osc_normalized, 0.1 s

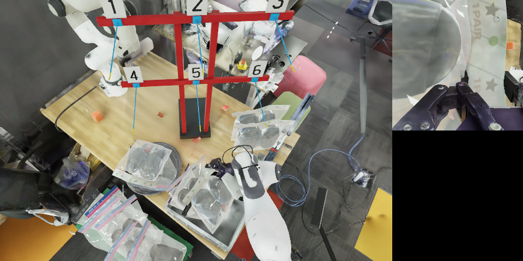R 605 -31 302, 41 67 -62, 53 38 76, 47. Camera 190 140 1439, 49 -12 -86, -22 -98 1

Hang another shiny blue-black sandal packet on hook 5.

[-0.001, -0.003, 0.009, -0.002, -0.008, -0.008, 0.87]
